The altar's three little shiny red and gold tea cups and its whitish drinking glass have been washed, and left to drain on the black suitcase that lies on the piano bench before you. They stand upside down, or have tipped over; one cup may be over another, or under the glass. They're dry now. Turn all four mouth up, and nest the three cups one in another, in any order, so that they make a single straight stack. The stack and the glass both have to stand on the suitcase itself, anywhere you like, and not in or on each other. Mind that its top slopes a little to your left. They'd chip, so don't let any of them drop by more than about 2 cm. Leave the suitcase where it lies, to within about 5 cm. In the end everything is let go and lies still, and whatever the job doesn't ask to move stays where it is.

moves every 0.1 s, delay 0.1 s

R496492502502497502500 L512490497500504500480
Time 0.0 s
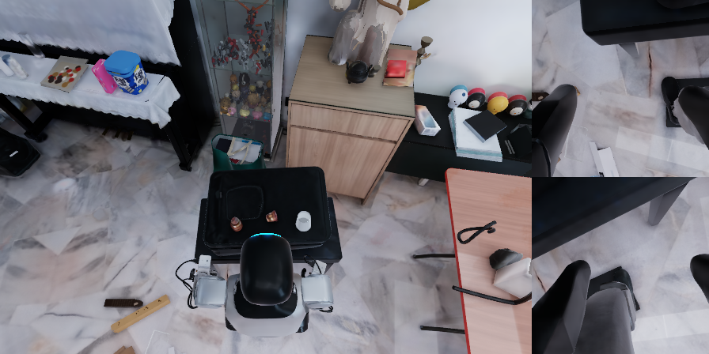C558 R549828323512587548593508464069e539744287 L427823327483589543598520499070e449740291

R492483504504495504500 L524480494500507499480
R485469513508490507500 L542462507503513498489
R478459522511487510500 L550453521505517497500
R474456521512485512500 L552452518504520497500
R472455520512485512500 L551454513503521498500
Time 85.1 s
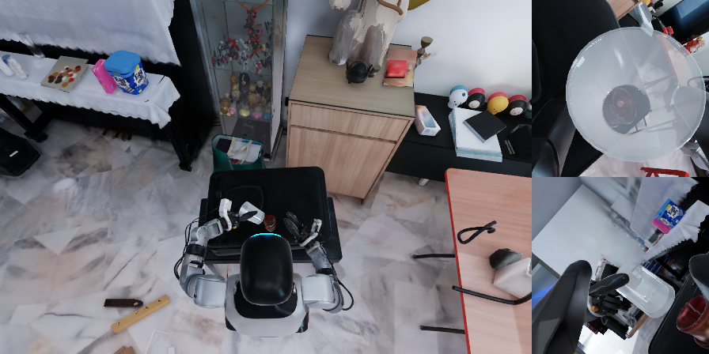C558 R517743357434465567523575562068e552741286 L486752367581532550553422465063e438732301

R509501500 L486511503507499518490
R508502500 L487508504507499515490
R508500500 L486509504506500516490
R509501500 L485511504506499518490
R509501500 L485510504506499516490
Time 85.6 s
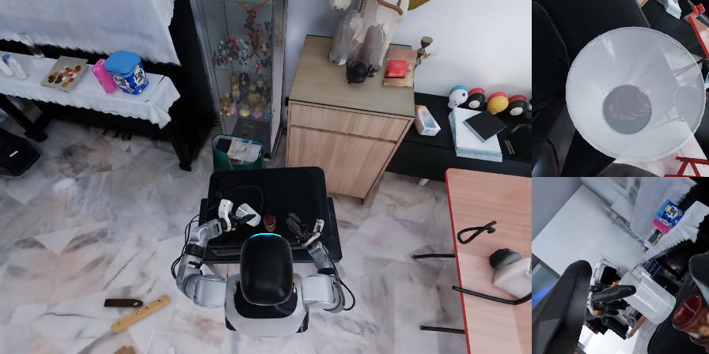C558 R519744357434465567522575562068e553740286 L482757367572548551569440459063e436730300

R509501500 L486509504507499516490
R509500500 L484511504507499518490
R509500500 L485510504506499516490
R509500501 L484510504506499516490
R509501501 L483512505507499517490
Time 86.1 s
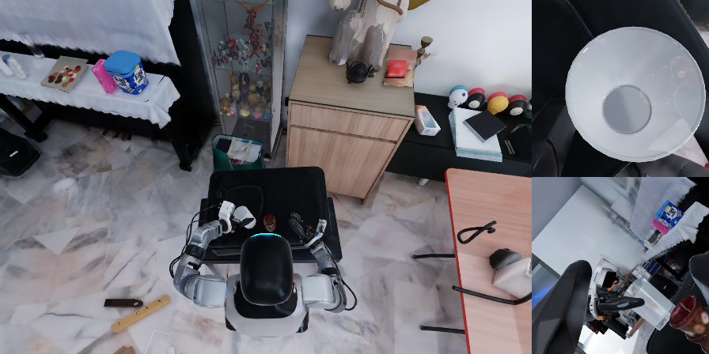C558 R522744357434465567522575562068e554740286 L479762367562558553578458455063e435729300

R509500500 L483511505507499517490
R509500500 L484510505507499516490
R509500500 L484510505507499516490
R509501500 L484510505507499516490
R508501500 L486506505506499513490
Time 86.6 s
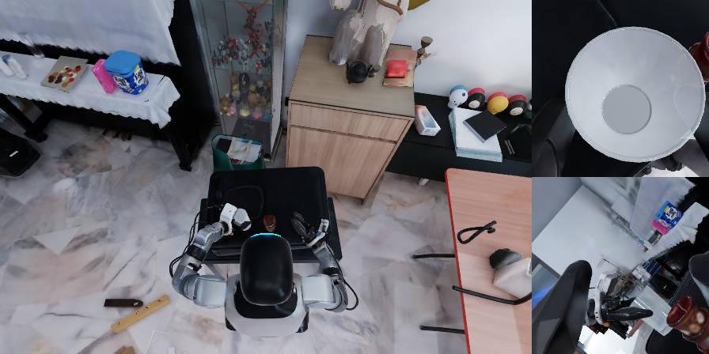C558 R524744357434465567522575562068e555739286 L475767367549567556584478451063e434729299

R507500501 L488506505504498509490
R507500501 L489506505504498507490
R507500501 L489507505504498506490
R507500500 L490508505503498506490
R506500500 L491507505503498505490
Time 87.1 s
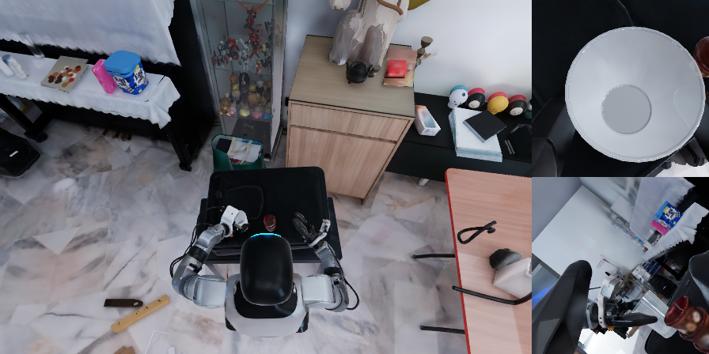C558 R525744357434465567522575562068e556739286 L473770366545569557585486450063e435729299

R506500500 L491506505503498505490
R506500500 L491504506504498504490
R506500501 L492504505503498504490
R506500501 L492504505503498503490
R506501501 L492504505502498503490
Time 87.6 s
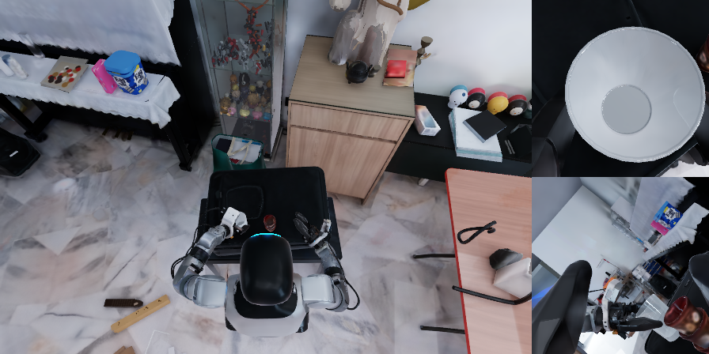C558 R525744357434465567522575562068e556739286 L473773366542570558586490450063e435730299

R506500500 L492504505502498502490
R506500500 L493504504502498502490
R506500500 L494503505503498502490
R505500500 L494504505503498502490
R505500501 L493505505502498502490
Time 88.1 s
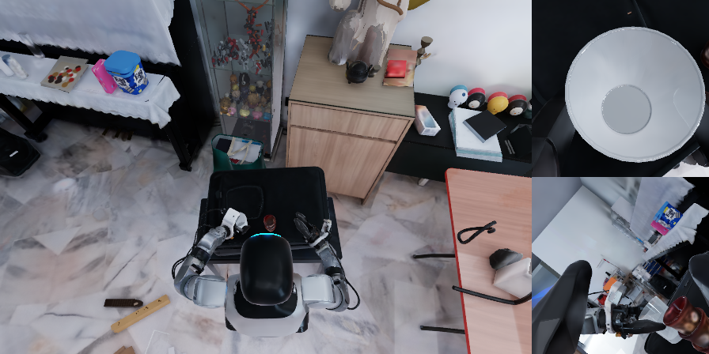C558 R526744357434465566522575562068e556739287 L473775367542570558586490450063e436731299

R506500501 L493504504502498503490
R506500501 L493504504502498503490
R504500500 L493502505502499502490
L493501505502498502490
L493501504502498503490
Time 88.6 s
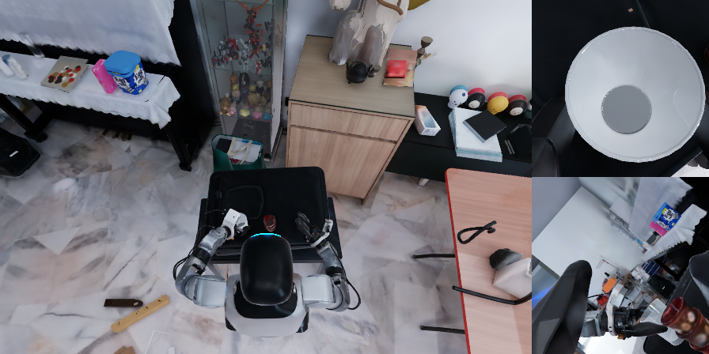C558 R527744357435465567523576561068e557739287 L473777367542569558586490450063e437731299

L492500503502498503490
L493500503502499503490
L493500503501499502490
L493500503
L494500502
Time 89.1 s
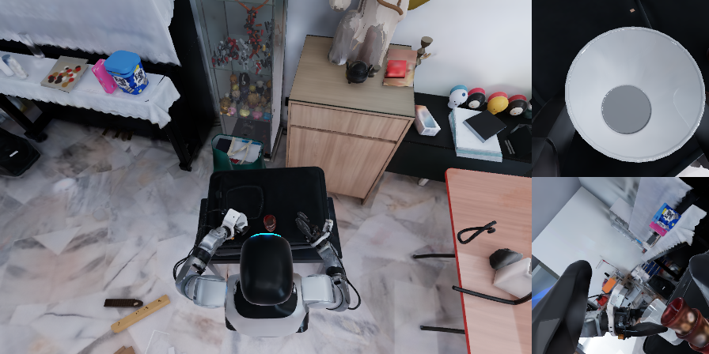C558 R527744357435465567523575561068e557739287 L472777367542569559586491450063e437731299

L495500502
L497500501
hold
hold
hold
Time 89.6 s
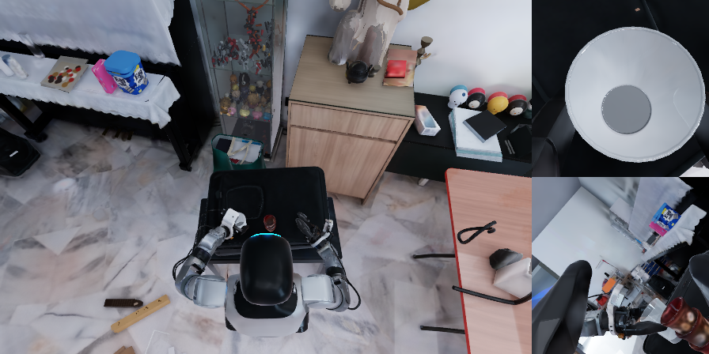C558 R527744357435465567523576561068e557739287 L471777368540570559587492451063e437731299

hold
hold
L500500500500500500514
L500500500500500500507
L500500500500500500506
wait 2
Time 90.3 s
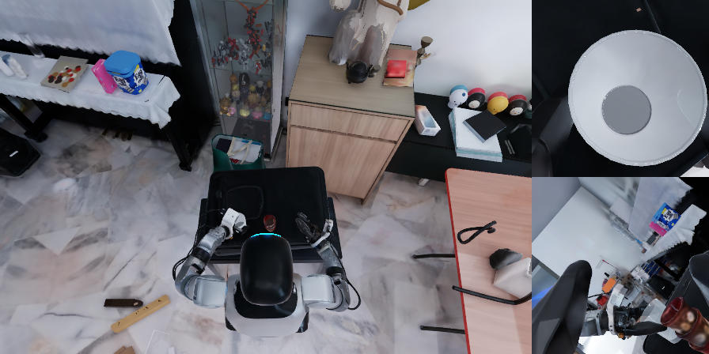C558 R527744357435465567523576561068e557739286 L471777368540570559587492451069e436731298

hold
L498492495
L495483490
L491470482
L490460478
L484456470
L480457465
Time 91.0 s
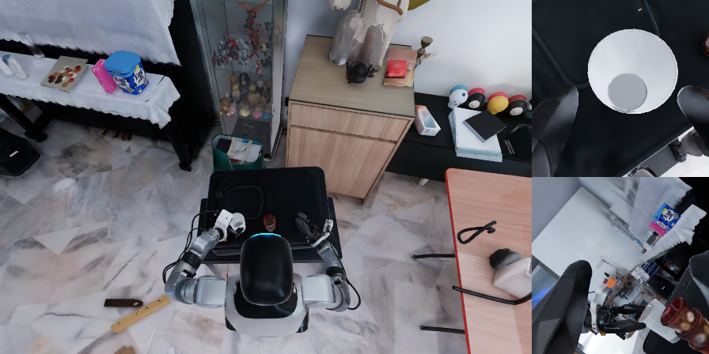C558 R527744357435465567523576561068e557739286 L464766360538571559587494451069e429726292

L488471476
L500482493502501497500
L504493501
L502499499
hold
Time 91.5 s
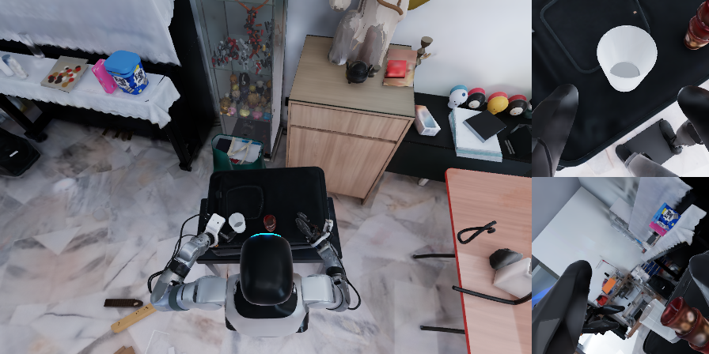C558 R527744357435465567523576561068e557739286 L461759354539570560587494451069e424720285

hold
hold
hold
hold
hold
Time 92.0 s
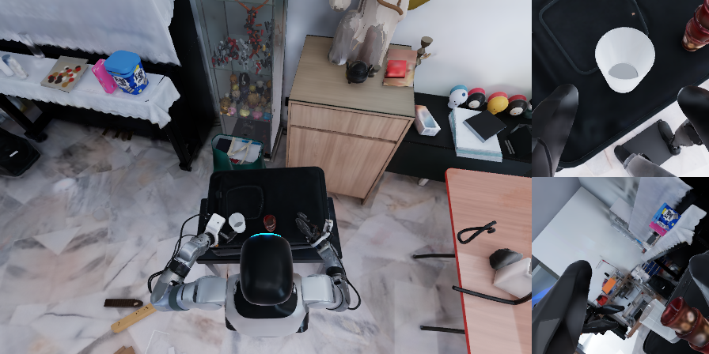C558 R527744357435465567523576561068e557739286 L461758354540569560587493451069e424720285

hold
hold
hold
hold
hold
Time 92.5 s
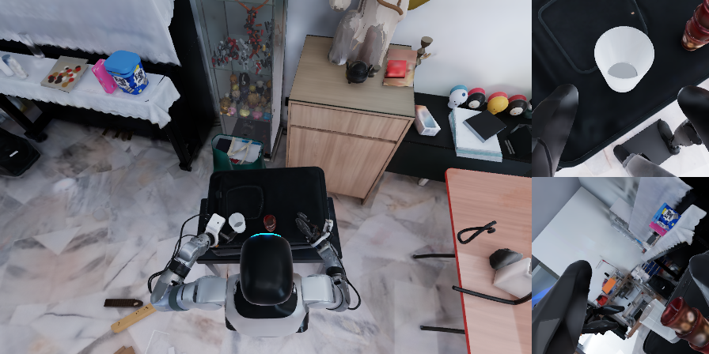C558 R527744357435465567523576561068e557739286 L461758354540569560587493451069e424720285

hold
hold
hold
hold
hold
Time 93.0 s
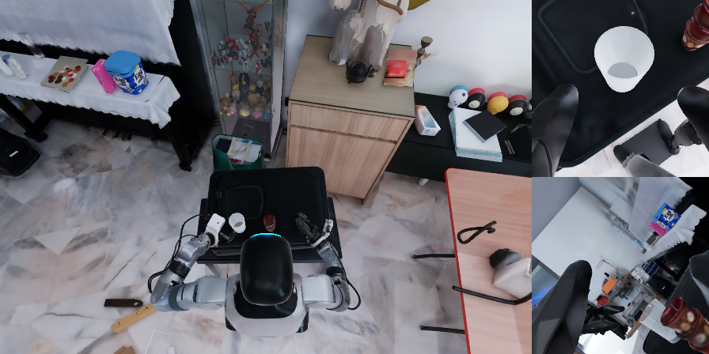C558 R527744357435465567523576561068e557739286 L461758354540569560587493451069e424720285

done
